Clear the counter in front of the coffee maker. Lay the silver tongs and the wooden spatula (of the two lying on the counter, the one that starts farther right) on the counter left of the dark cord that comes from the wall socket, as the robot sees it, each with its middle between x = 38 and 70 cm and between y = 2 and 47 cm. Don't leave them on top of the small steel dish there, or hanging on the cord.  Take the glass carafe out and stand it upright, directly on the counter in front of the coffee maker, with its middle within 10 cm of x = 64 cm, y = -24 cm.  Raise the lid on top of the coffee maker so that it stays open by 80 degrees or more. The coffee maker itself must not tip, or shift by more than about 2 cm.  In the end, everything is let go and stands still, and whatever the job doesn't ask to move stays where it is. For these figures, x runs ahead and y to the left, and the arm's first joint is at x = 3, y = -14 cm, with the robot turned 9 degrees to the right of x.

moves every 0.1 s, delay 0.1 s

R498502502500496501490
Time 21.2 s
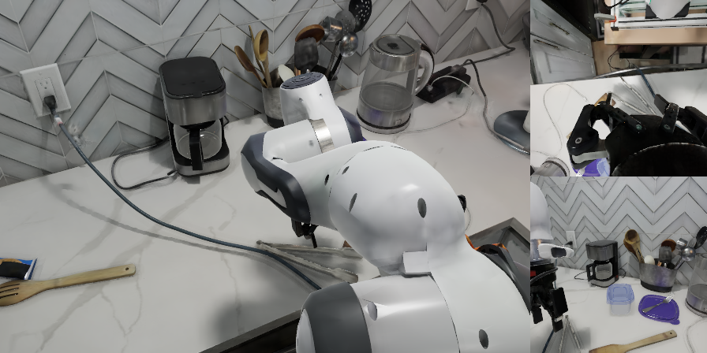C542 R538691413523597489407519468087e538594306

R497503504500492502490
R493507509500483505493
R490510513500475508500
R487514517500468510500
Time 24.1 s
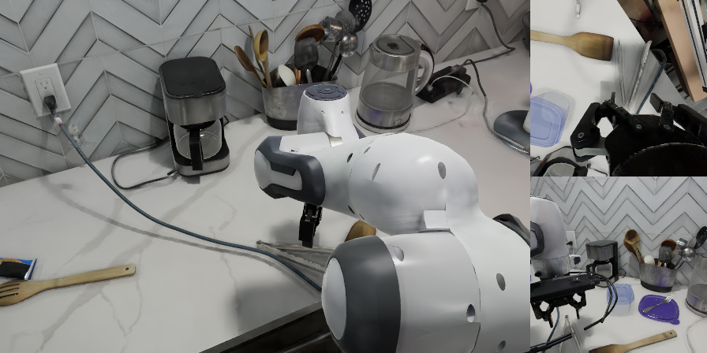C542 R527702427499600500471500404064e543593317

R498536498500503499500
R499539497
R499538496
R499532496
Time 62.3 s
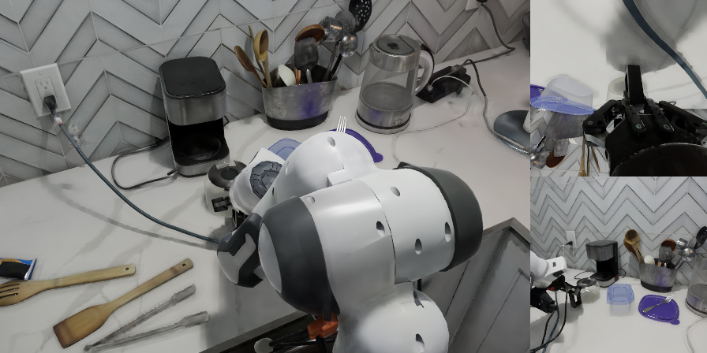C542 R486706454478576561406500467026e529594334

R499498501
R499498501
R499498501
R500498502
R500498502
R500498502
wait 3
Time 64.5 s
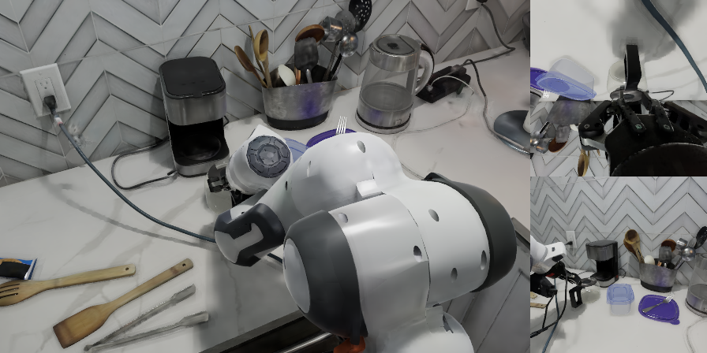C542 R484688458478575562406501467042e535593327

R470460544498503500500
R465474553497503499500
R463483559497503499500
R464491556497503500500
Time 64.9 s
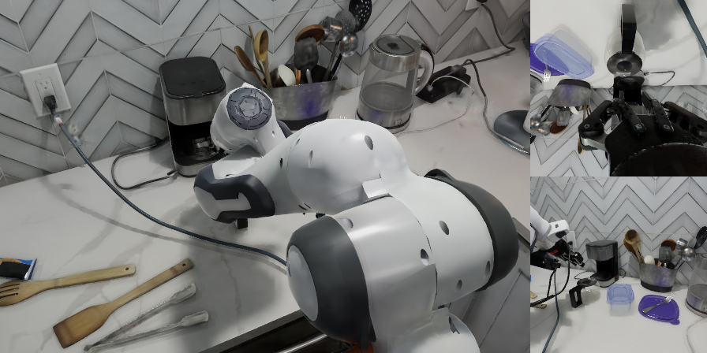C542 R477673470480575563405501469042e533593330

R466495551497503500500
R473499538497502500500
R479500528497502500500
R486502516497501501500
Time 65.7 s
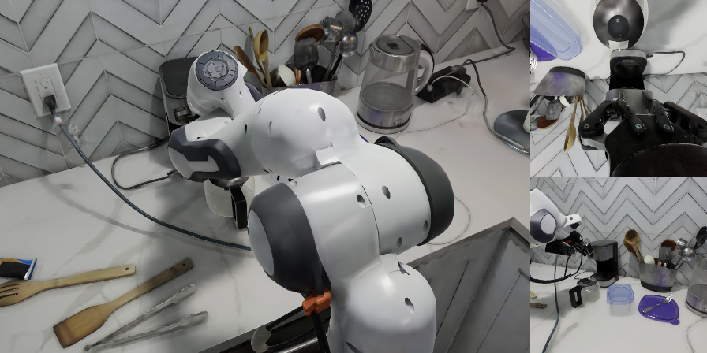C542 R468670485482575564404501472042e526596342

R496505498497500501500
R496504498
R498503499
hold
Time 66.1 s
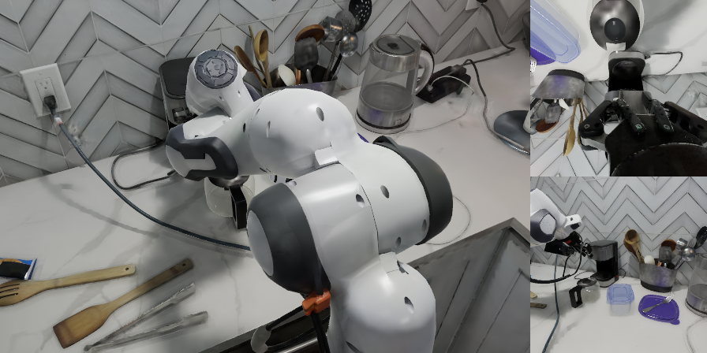C542 R467671484482576562404499472042e525596343

hold
hold
hold
hold
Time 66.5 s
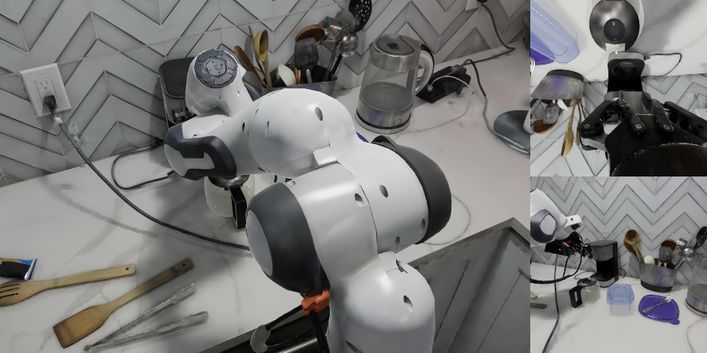C542 R467671484481576562404500471042e525596343

R500499503500500499460
R499499506500499500460
R497498511500499500462
R496498516500500500471
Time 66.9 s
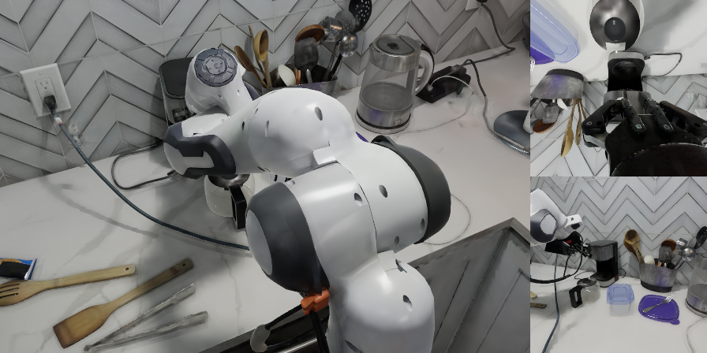C542 R467671485481577561404500471020e525596344

R496495517500500500480
R496493517500500500489
R497488513
R499485509
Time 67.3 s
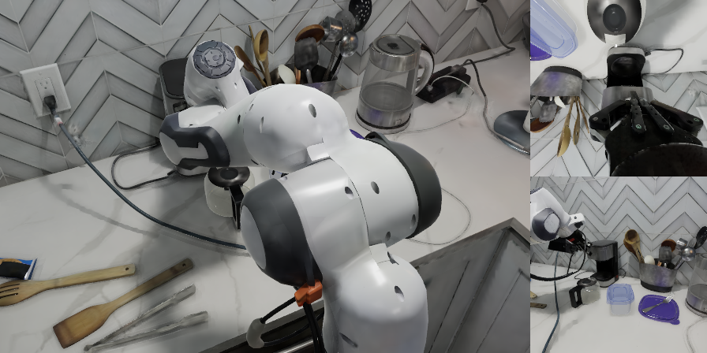C542 R465669489481577561404500471000e523597346

R500482505
R500480503
R501478501
R501477499
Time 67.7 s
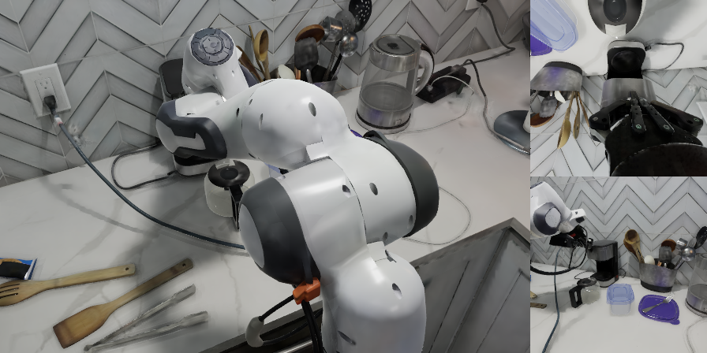C542 R465665490481577561404500471000e523597346

R501472501
R501466504
R500459509503500500500
R499454513504500501500
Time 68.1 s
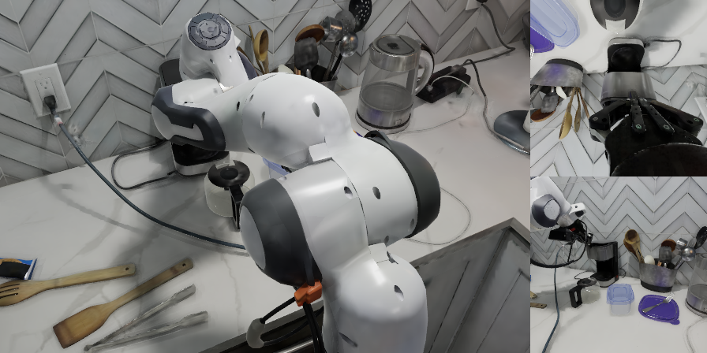C542 R464657491481577561404500470000e523597346

R497452519505501501500
R495451525507501502500
R492454535510501503500
R490458544512501503500
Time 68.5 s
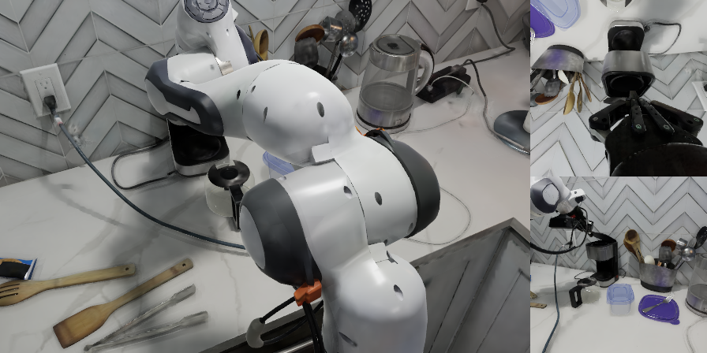C542 R462642496479573566404500470000e523598347

R489466552514501504500
R487470559516500504500
R486477562518500505500
R485482563519500505500
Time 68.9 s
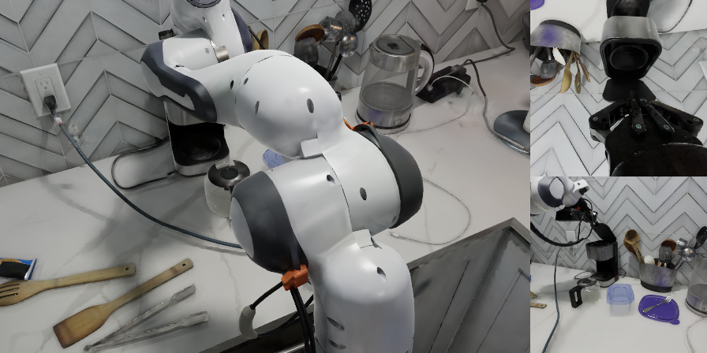C542 R459633508477564574404500471000e519601354

R486487559517500505500
R487490554516501504500
R490491546513501504500
R492492538511501503500
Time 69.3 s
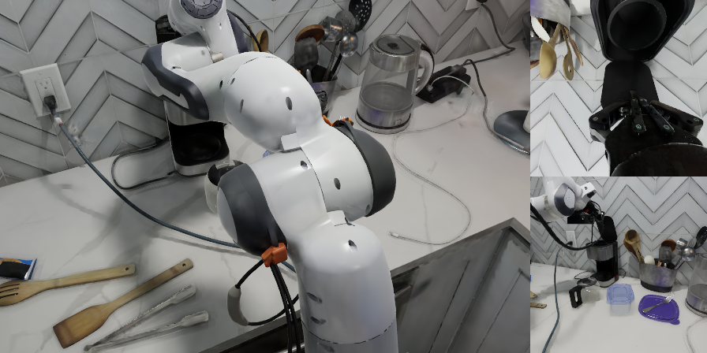C542 R455632522475553581405501470000e515607363

R495492527508501503500
R498491518506501503500
R500491512505501503500
R501491508504501502500
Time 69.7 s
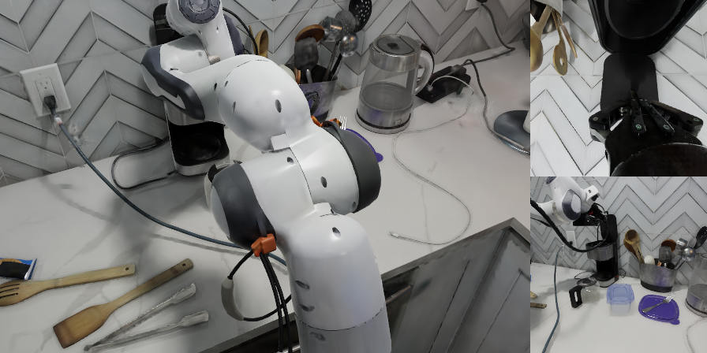C542 R453632527475550583405501470000e513611368

R501492506504501502500
R501494506503501502500
R502496505503501502500
R502498504
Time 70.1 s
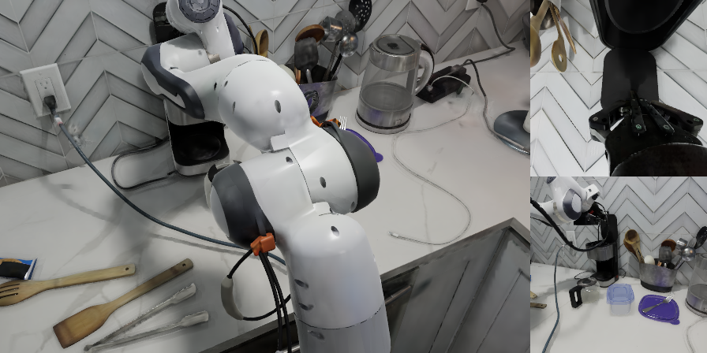C542 R453630528474548584404501470000e513612369

R501500502
hold
hold
hold
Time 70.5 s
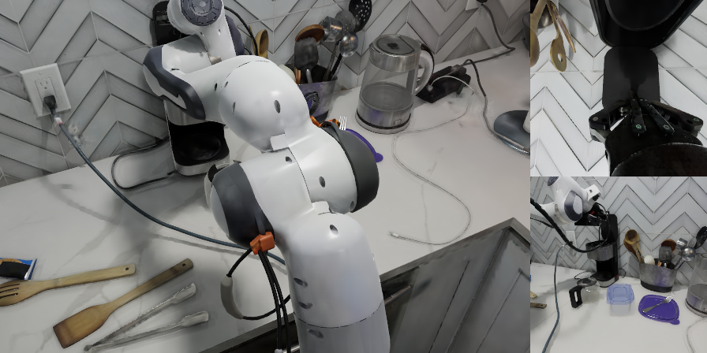C542 R453630529474547584404500471000e513612369

hold
R503500490500500499540
R506500480500500500540
R512500461499500500540
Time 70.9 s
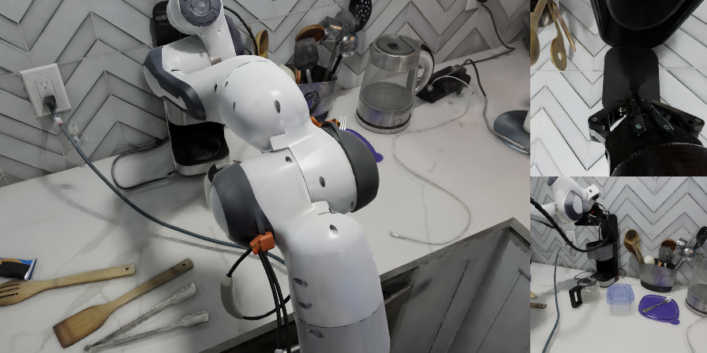C542 R453629529474546585404500471012e513611368

R517502441498500500540
R519503430497500500540
R521505426496500500540
R519507434496499500540
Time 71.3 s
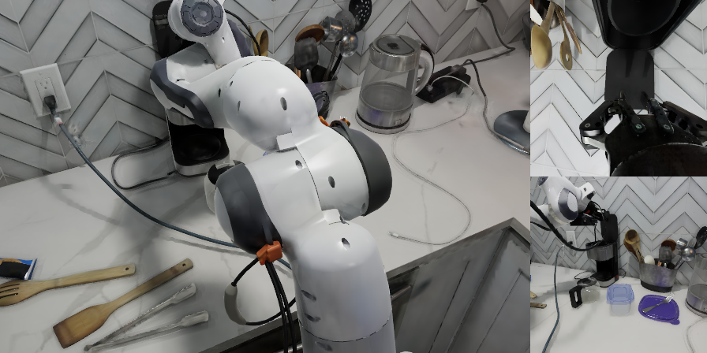C542 R456627518475544586404502472046e516605360

R517509445496499500540
R512510459496499501532
R508511471497499501523
R505509479497499501514
